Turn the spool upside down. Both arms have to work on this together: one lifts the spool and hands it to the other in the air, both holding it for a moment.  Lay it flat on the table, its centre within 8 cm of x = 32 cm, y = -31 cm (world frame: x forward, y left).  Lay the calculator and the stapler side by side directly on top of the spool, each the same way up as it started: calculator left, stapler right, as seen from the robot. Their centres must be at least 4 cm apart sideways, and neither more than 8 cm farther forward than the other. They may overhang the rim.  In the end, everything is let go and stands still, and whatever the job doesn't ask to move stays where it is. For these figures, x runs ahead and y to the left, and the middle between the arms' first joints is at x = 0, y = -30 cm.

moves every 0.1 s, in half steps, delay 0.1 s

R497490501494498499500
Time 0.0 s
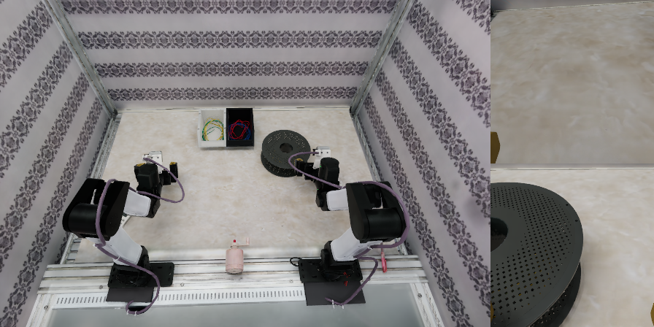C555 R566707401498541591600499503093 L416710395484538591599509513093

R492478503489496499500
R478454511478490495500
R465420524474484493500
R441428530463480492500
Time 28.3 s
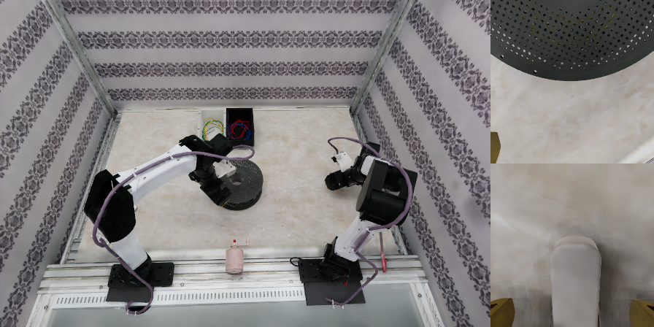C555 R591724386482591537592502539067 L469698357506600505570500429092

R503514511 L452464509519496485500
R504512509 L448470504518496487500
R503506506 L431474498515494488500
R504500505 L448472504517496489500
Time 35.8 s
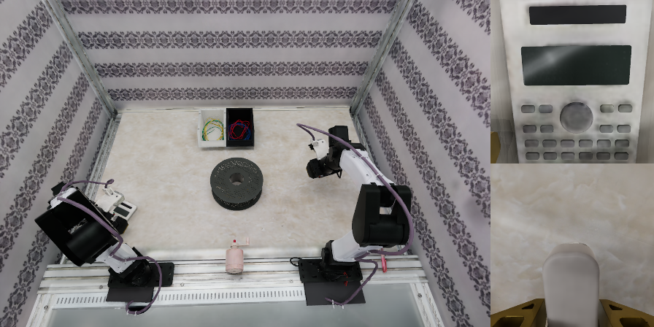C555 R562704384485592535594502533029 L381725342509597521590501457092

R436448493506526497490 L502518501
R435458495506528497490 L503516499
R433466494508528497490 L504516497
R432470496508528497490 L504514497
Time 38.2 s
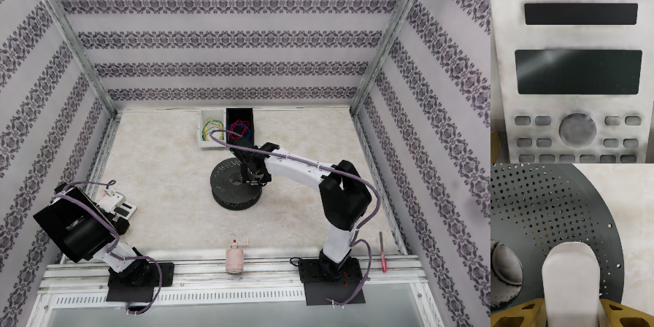C555 R509707378498593536600500507029 L381727342509598519591499458093

R505520512510506498490
R503514511510506498490
R503508511510504498490
R506506510510504498490
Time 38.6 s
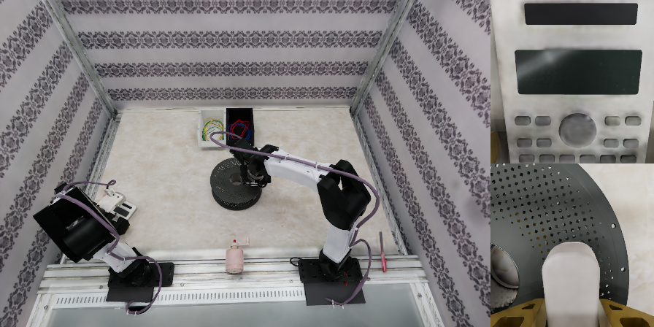C555 R509709378498593537600500506029 L381727342509598519591499458093

R506506510509504496490
R507506508509504496490
R506504506506504497490
R505504503505504498490
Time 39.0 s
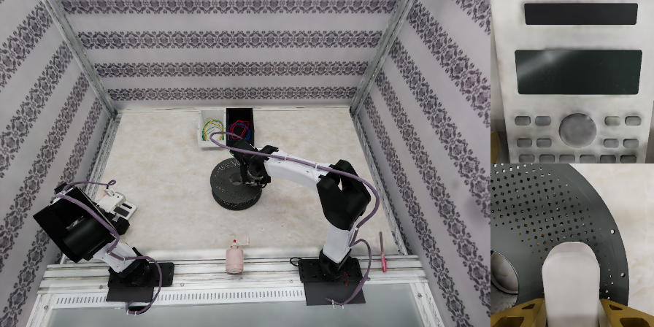C555 R509709379498592539600500506029 L381727342509598519591499458093

R504504500
R505504498
R505504498
R506504497
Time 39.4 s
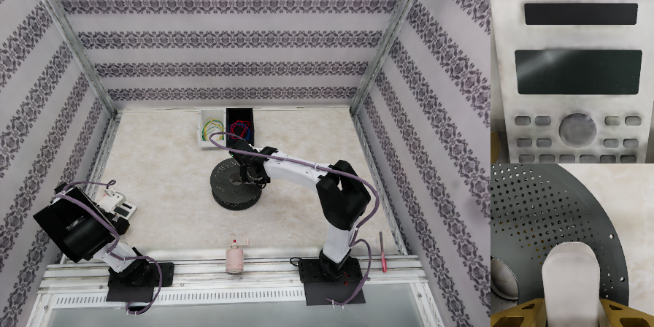C555 R509709380499591541600499504029 L381727342509598519591499458093

R506504497498500499524 L500498500500500500460
R505504496498500499524 L500500500500500500460
R504502497498500499517 L500498500500500500460
R499494502 L500498500500500500460
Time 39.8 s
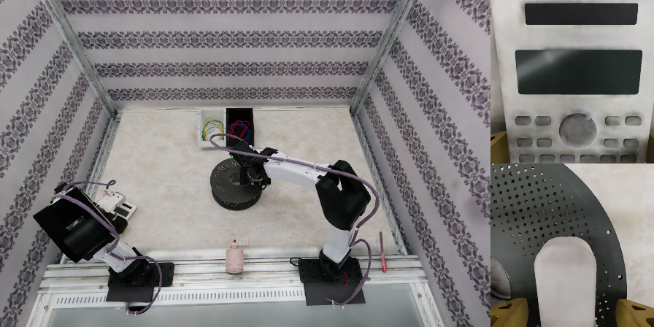C555 R510710379500591540600498504051 L381727342509598519591499458077

R499494502 L500498500500500500460
R499494502
R498480499 L504484502
R499466497 L508470502
R499428488 L532442512500496500490
R499394484 L554416522502490501490
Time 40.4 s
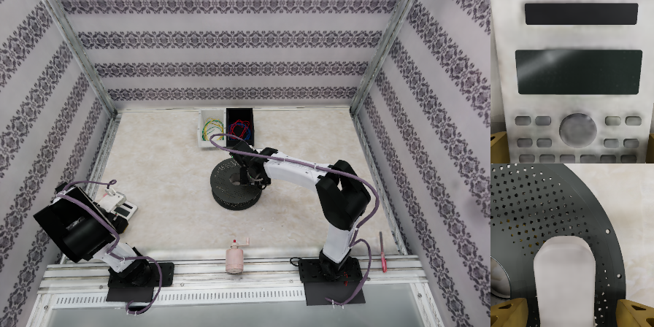C555 R510709379500592540600498504051 L383726342510598518590499457077

R512390477 L569412527503486499490
R528400469 L576426522501480498490
R542422463 L576442515496476495490
R537446468 L555458507496476495490
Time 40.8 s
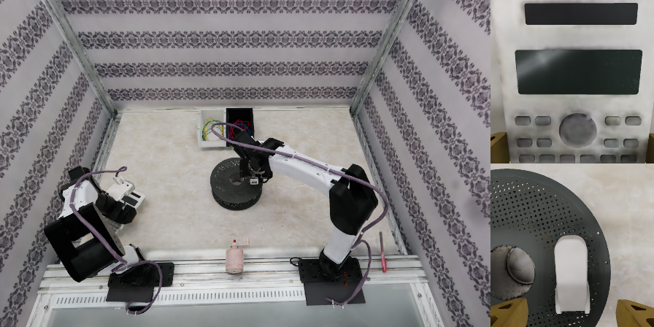C555 R511696378498591542600500504051 L393715348508597521590502457077

R552458471 L551454511497474496490
R566464469 L552448516500474500490
R582468464 L564440525502478501490
R573478468 L548448521504478502490
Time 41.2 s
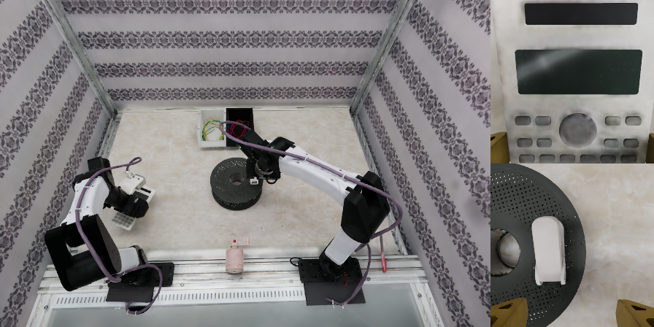C555 R517691374499591542600500503051 L404710350509598519592499462077

R569486468497494496500 L544450519502474501490
R567494467495492497500 L549452519502474501490
R579496462495492497500 L563444526504476502490
R562492467496492500500 L544452523504478502490
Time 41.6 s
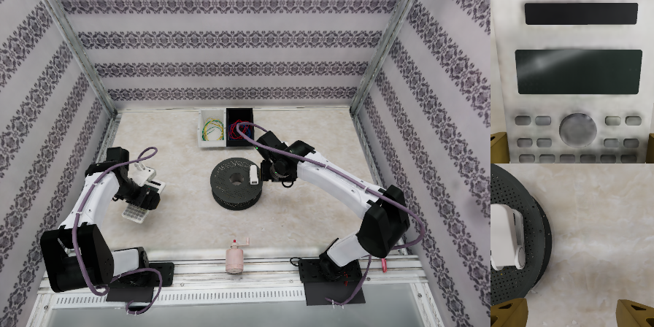C555 R529689370501590543600499501051 L414704354508598519594499466077

R543492471496492500500 L546464524502474501490
R529496475493490501500 L550474524499474502490
R530502473493490501500 L567476531499476502490
R526502476493492501500 L549476528504478502490
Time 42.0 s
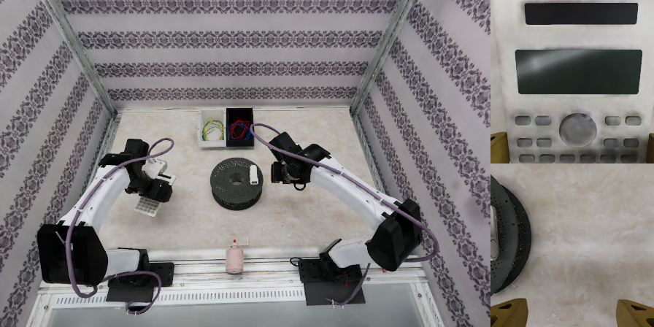C555 R536687368501590543600498501051 L425700357507598519596499471077

R514500478495492502500 L547480531506474501490
R505498482495492502500 L552486534505474503490
R504502484495492502500 L568486543505476503490
R503502486495492502500 L554486540506480501490
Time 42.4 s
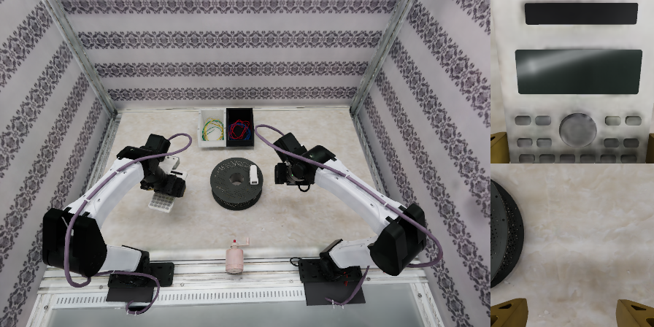C555 R538687367501590543600498501051 L436699360505598517597499477077

R503502486495492502500 L553484541509476500490
R502500488495494502500 L558484544511476501490
R500498491 L573484550511478501490
R501500494 L557486542509480500490
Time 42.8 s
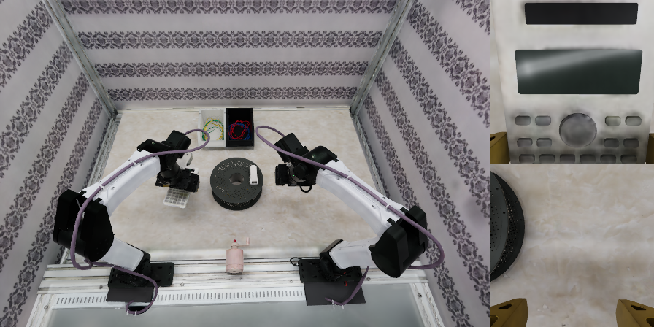C555 R538687366500591541600499504051 L446699363503599516598500482077

L555486542509478500490
L560486545511478501490
L576486549511480501490
L558488540509482500490
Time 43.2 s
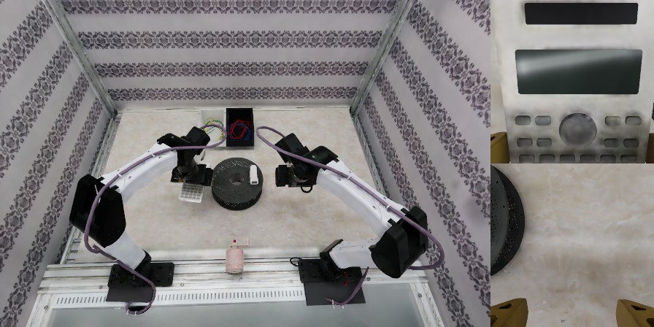C555 R538688365499592540600499505051 L460699369502598518599500488077

L554488540509480500490
L555488541508480502490
L571488544507480504490
L555492533505484503490
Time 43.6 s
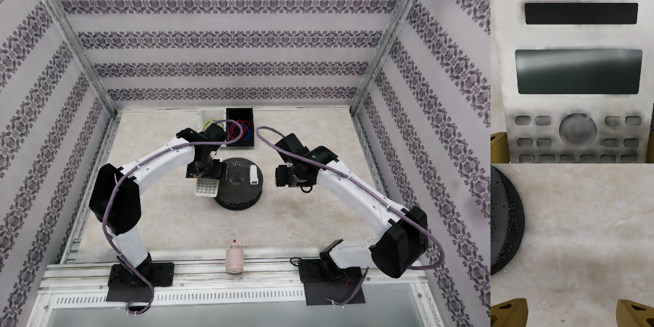C555 R538688365499592540600499505051 L469699374502598519600499494077

L544504528505484503490
L533514524504484505490
L532516526504484505490
L523522521504488505490
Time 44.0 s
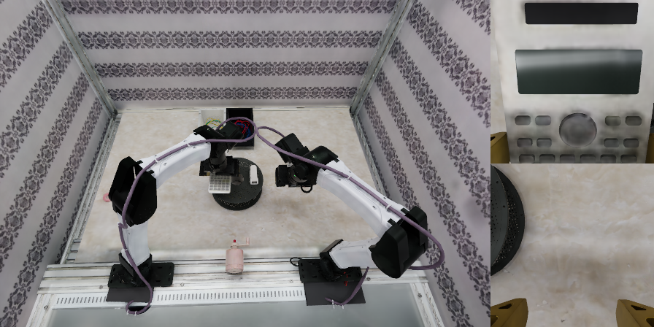C555 R538688365499592540600499505051 L479702377501598519600499498077

L507522517505490503490
L500520518508492502490
L499522520508494502490
L498528517508494502490
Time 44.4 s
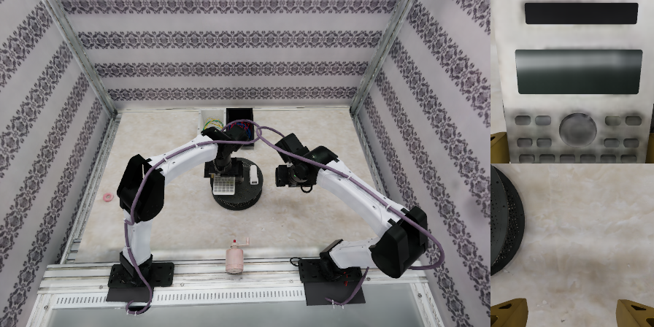C555 R538688365499592540600499505051 L481705377500598518600500501077

L496528516507496504490
L496528516507496504490
L498528517508496502490
L499528515508496502490
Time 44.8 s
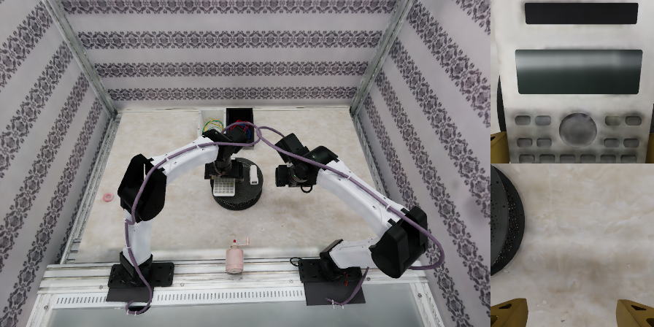C555 R538688365499592540600499505051 L481707377499598518600500501077

L497526514508496502490
L499518515508496502490
L499514515508496502490
L499512515508496502490
